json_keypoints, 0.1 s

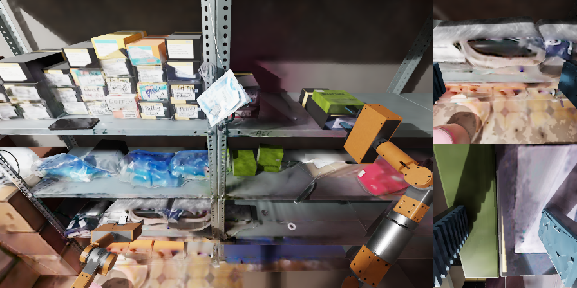R 643 -457 63, 100 -1 0, 0 0 -100, 53. L 537 387 -436, 75 0 -67, 1 -100 2, 88. Base. Camera 59 -1 367, 81 0 -59, 0 -100 1
{"right": {"points": [522.6, -456.1, 62.8, 642.6, -456.9, 99.0, 642.5, -457.1, 26.3]}, "left": {"points": [447.6, 387.2, -356.3, 537.8, 332.7, -435.1, 536.6, 440.7, -437.2]}, "base": [0.0, 0.0, 0.000]}

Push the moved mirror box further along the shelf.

{"right": {"points": [539.6, -455.9, 62.3, 659.7, -456.6, 98.5, 659.5, -456.8, 25.5]}, "left": {"points": [447.6, 387.4, -356.1, 537.8, 332.7, -434.8, 536.8, 440.7, -436.9]}}
